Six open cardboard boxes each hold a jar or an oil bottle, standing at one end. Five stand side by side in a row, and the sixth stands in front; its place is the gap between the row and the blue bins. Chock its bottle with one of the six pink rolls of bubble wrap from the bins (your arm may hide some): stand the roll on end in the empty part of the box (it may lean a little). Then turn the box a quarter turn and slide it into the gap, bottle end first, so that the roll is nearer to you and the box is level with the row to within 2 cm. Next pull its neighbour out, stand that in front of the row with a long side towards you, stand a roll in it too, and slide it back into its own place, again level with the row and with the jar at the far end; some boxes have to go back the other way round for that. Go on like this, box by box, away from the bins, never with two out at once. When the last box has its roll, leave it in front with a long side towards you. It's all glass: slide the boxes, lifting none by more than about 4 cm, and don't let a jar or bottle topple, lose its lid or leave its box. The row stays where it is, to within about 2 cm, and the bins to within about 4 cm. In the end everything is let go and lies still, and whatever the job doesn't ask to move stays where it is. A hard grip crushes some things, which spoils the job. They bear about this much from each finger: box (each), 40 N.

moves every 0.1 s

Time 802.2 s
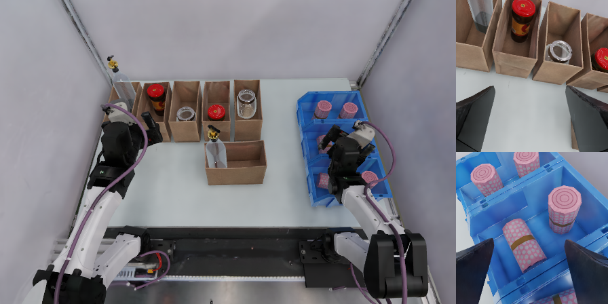C559 R594699377545529585585514450088 L430673376494531595597481512087

R497498507497497500500
R495496514495494501500
R493492529489489501500
R492483543486486501500
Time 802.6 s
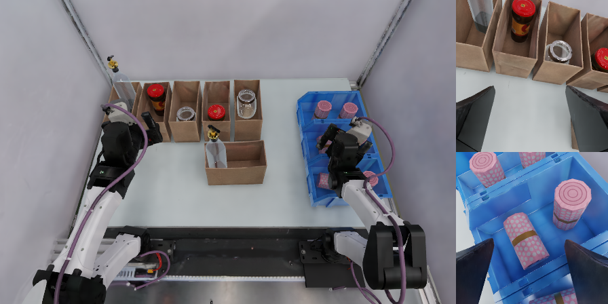C559 R593702381540537584588512453088 L430673376494531595597481512087

R493477557482483501500
R492480561477480502500
R493486561473479502494
R494490558471478502494
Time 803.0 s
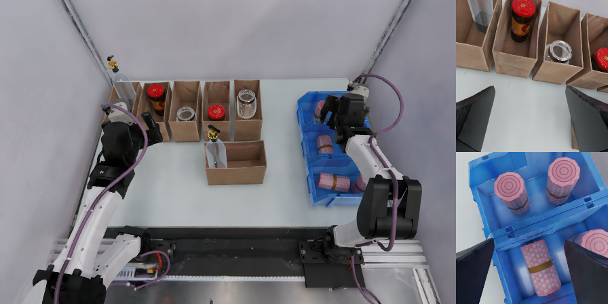C559 R592695403526554580594506466085 L430673376494531595597481512087

R494497554471478502494
R494503550470479501500
R495512542473482501500
R496519535476484501500
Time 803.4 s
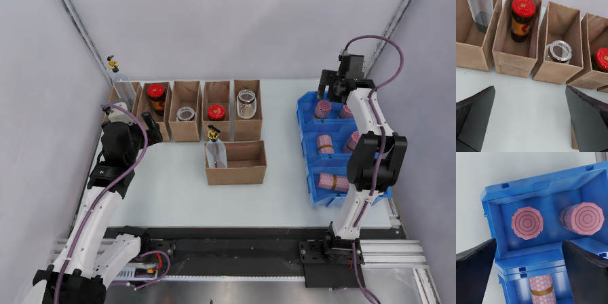C559 R591695424512572568598501481082 L430673376494531595597481512087

R498524521482489501500
R500524514487492501500
R501514503492495500500
R502502501497497500500
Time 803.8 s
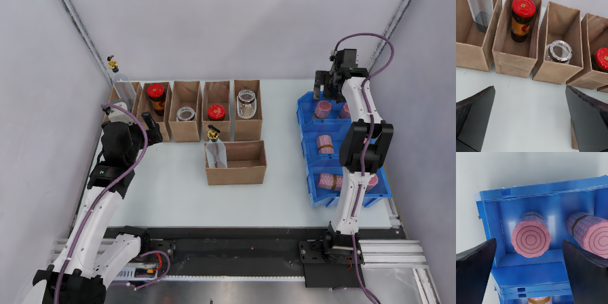C559 R590704429507582557599500488082 L430673376494531595597481512087

R502492500
R502487503
R502487503503499499500
R503487503503499499500
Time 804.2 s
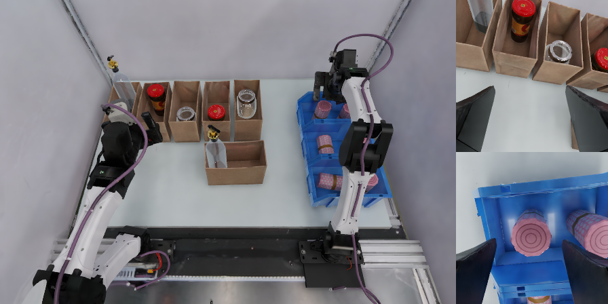C559 R590704428506582557599500489082 L430673376494531595597481512087

R502488503503499499500
R502490503
R501493501
R500495500
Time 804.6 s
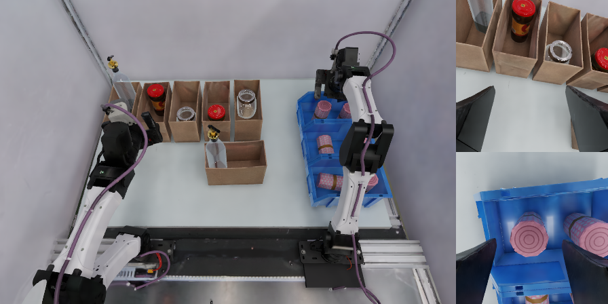C559 R591702429506581558599500489082 L430673376494531595597481512087

R499497500
R499498500
R499497500
R499498500
R499497500
R499498500
R500498500
R500498500
R500498500
R500498500
R500500503502500500500
R500501505503500500500
R500511506504500500500
R500520505504500500500
R499531501501500500500
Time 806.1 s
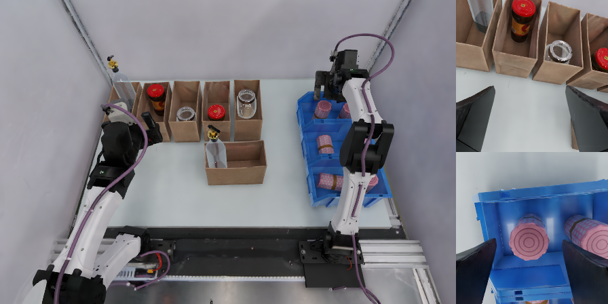C559 R591706429506581559599500490082 L430673376494531595597481512087

R499535500
R499529500500500500500
R499524499
R499512500501500500500
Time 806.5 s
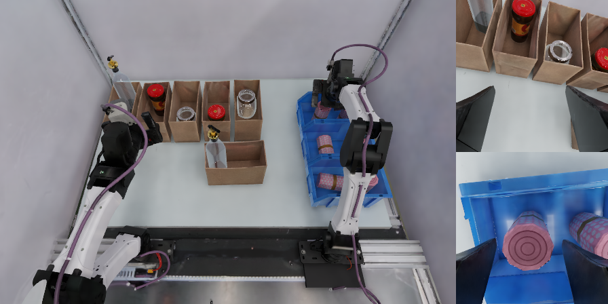C559 R591714428506582557599500490082 L430673376494531595597481512087

R499508500
R499504500
R499504500
R499504499500500500462
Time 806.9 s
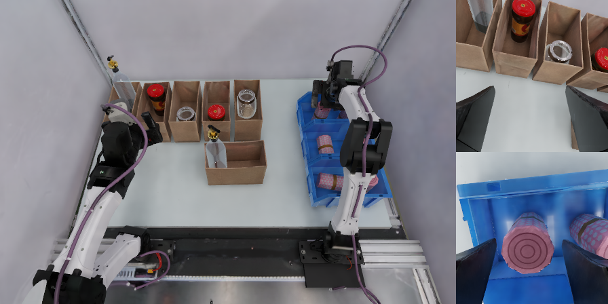C559 R591715428506582558599500490076 L430673376494531595597481512087

R499504499500500500463
R499504498499500500473
R499504497499500500489
R500496495498500500489
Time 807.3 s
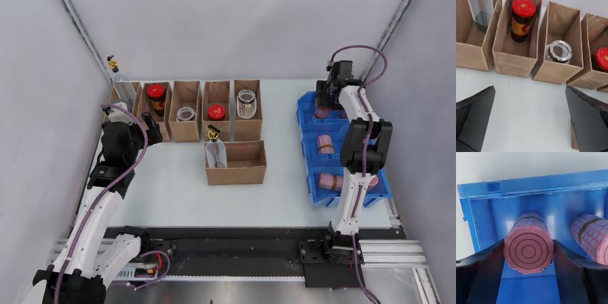C559 R591714428506581558599500490056 L430673376494531595597481512087

R500488493497500501489
R499470491497500501490
R499451490497500501490
R497429491501500500490
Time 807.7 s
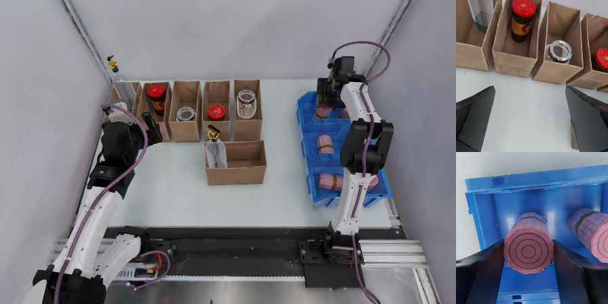C559 R591707427506582557599500490056 L430673376494531595597481512087

R496418490504500500490
R485424479504499500490
R475430469504498500490
R456440457502496500490
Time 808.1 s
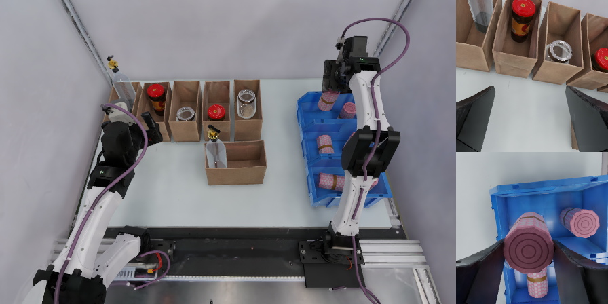C559 R588684424506577563600500491056 L430673376494531595597481512087

R439445451502493500490
R425454446500492500490
R422466442497492500490
R423479444495494499490
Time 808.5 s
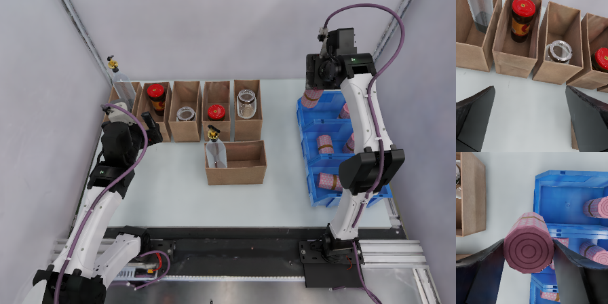C559 R564665409496573569600501504056 L430673376494531595597481512087

R425490446494495499490
R425504446493495498490
R425513446492495498490
R425523446492495497490
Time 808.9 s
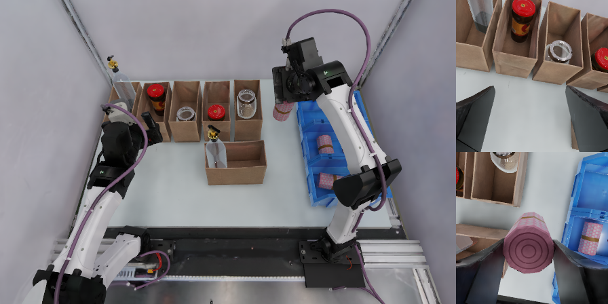C559 R537662392487575565598501517056 L430673376494531595597481512087

R425528447492495496490
R434529453492496496490
R443526459493496496490
R461521473495499496490
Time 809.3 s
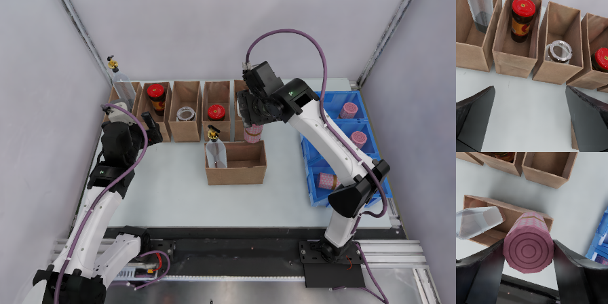C559 R514667375479578559595503530056 L430673376494531595597481512087

R473522483495500494490
R487522494496502494490
R495520500496503493490
R499516503497504494490
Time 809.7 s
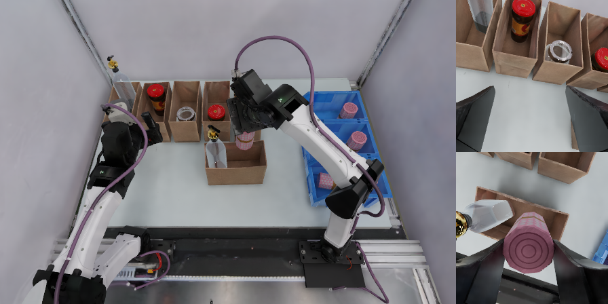C559 R509668371479579557595503531056 L430673376494531595597481512087

R500515503498503494490
R500514503498503495490
R499514503498502495490
R499513503498502495490
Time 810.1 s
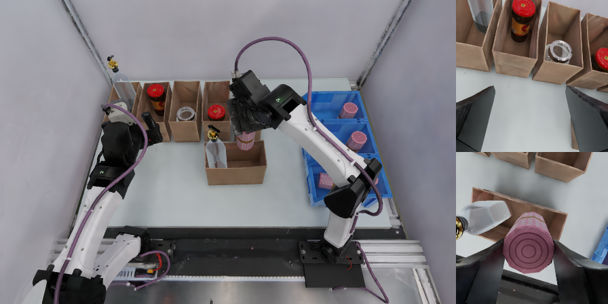C559 R509670372482580557596500530056 L430673376494531595597481512087

R499510501498501496490
R500503500
R501496500
R501492500
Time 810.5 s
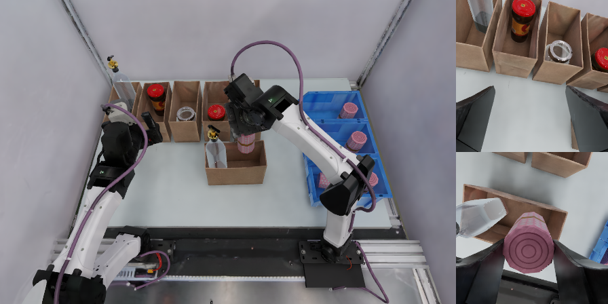C559 R509674372486582555596497529056 L430673376494531595597481512087

R500493501
R500494500
R500496500
R500497500
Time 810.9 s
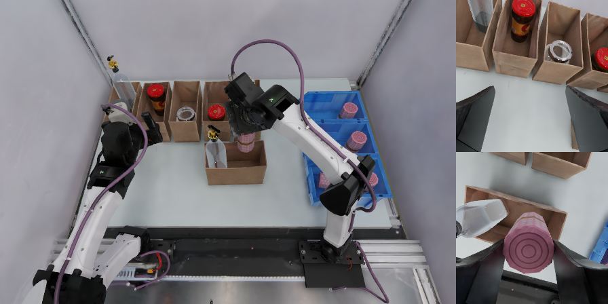C559 R509673372485582556596498529056 L430673376494531595597481512087

R500497500
R500497500
R501498500
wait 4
R502495502504507502490
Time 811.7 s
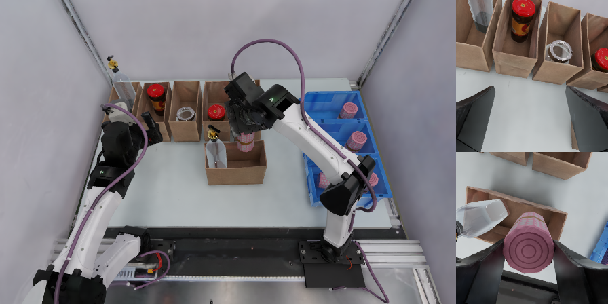C559 R509673372485581556596498529056 L430673376494531595597481512087

R504491505509513504490
R504495506513519506490
R502502505516522508490
R498522505515521508490
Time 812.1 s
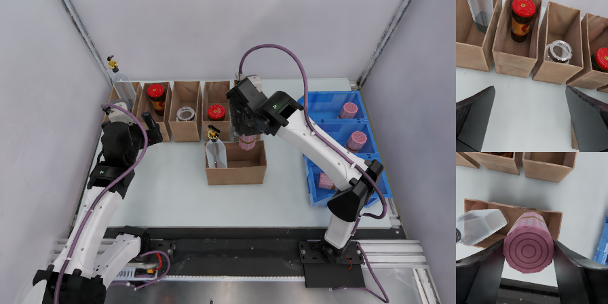C559 R511672372491575565599499515056 L430673376494531595597481512087

R494537507513519508490
R493555509509512506490
R491565510507507505490
R493565508505504503490
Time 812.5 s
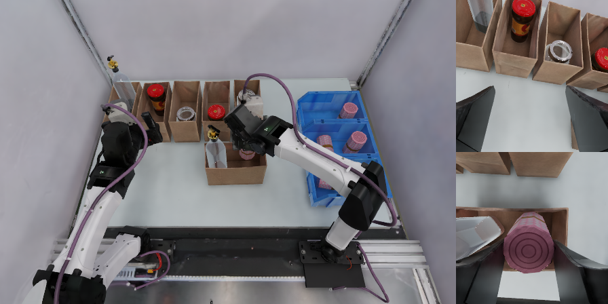C559 R512690371498573568600499504056 L430673376494531595597481512087

R493560507504502503490
R494546505504501503490
R496539504503501502490
R498529502502501500490
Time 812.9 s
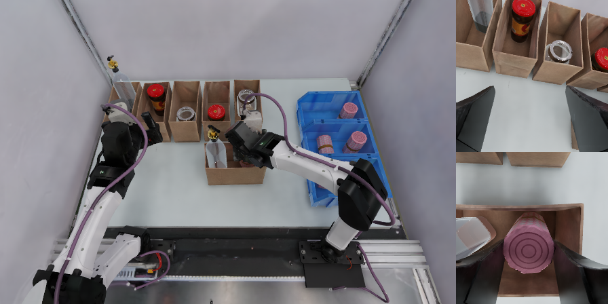C559 R512705371498573569600499504056 L430673376494531595597481512087

R499524501
R500518501
R501517499500501498490
R502514499500501497514
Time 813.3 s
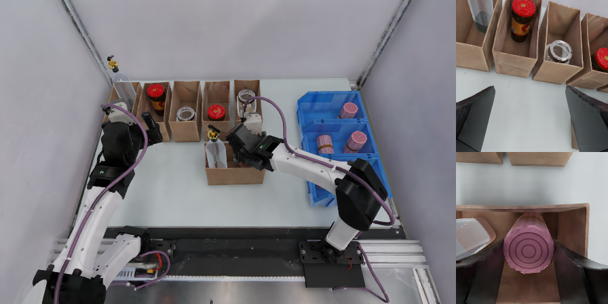C559 R512707371497572569600501504056 L430673376494531595597481512087

R502513499500501497508
R503508498499501496508
R504504497498501496500
R503491495498499496500
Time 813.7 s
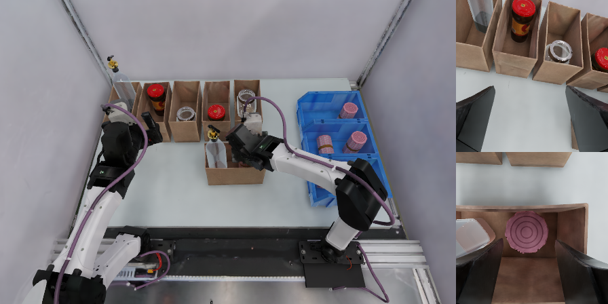C559 R512707371498572569600500503065 L430673376494531595597481512087

R501478495498497496500
R494465495501488498500
R488458493503479500500
R483462486506464501495
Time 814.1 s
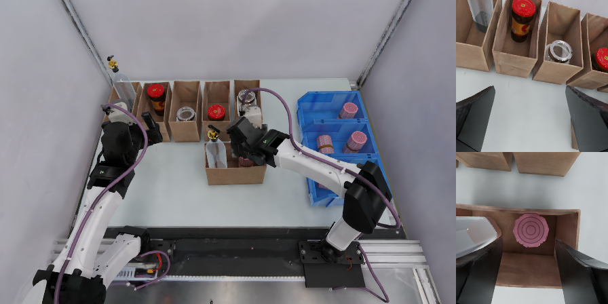C559 R511696370491570571599501512065 L430673376494531595597481512087

R476466482508452502495
R473481478510441502486
R474499474511435501490
R478514472510432499483
